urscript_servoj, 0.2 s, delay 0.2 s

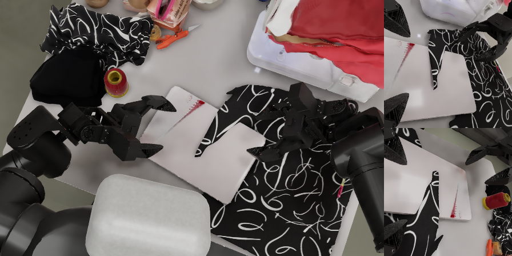R joints -66 -46 84 -85 -42 20 68, 388 -83 69, -35 67 -66, 93 15 -34, 92. L joints 29 37 -6 -142 -28 18 -53, 311 91 91, 39 -65 -65, -88 -7 -46, 92. Camera 138 -53 1303, 16 8 -98, 46 -89 0
servoj([-1.1505, -0.7985, 1.4725, -1.4897, -0.7296, 0.3515, 1.1843]) # right
rq_move(1) # right
servoj([0.5042, 0.6480, -0.1095, -2.4818, -0.4901, 0.3186, -0.9316]) # left
rq_move(0) # left

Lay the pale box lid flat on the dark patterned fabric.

servoj([-1.0347, -0.6679, 1.3410, -1.4769, -0.9489, 0.5932, 0.9389]) # right
rq_move(0) # right
servoj([0.4970, 0.6332, -0.3975, -2.4845, -0.7405, 0.3209, -0.8791]) # left
